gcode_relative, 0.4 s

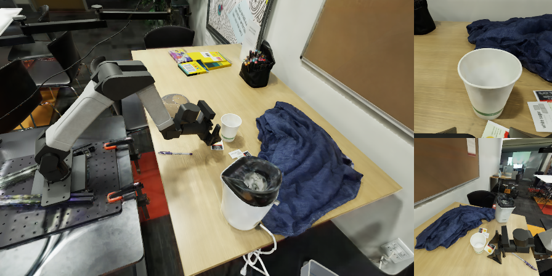R 564 71 40, 93 12 -35, 12 -99 -1, 74. Camera 252 -480 662, 31 62 -72, 92 -38 7

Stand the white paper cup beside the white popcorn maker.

G91 G1 X-0.5 Y-0.4 Z-1.0 A0.1 B0.0 C-0.1 S74.0
